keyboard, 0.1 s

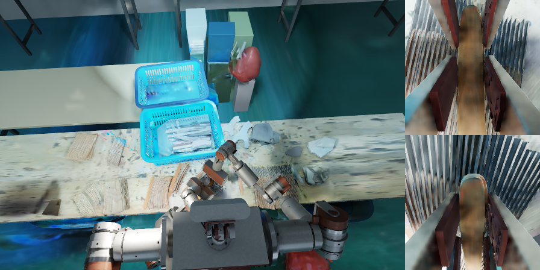R 36 1349 455, -14 98 -15, 75 0 -66, 20. L 9 1342 426, 36 85 39, 74 0 -67, 21. Camera 1402, -1 86 51, 100 2 0

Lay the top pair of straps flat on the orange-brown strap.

R> d1 s1 x20 L> w1 z13
